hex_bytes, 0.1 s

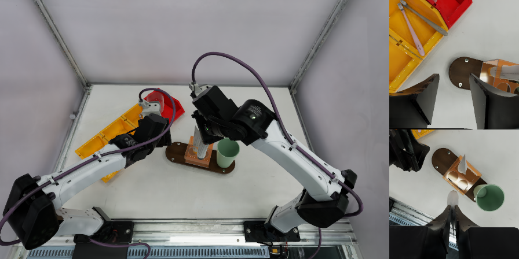R 45 563 353, -30 78 55, 89 3 45, 8. L -111 697 433, 10 60 79, 99 -14 -2, 50. Camera 862, 2 83 55, 100 -3 0

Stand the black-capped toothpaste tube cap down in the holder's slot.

845851842800800800FFA81283886B8967A476C737
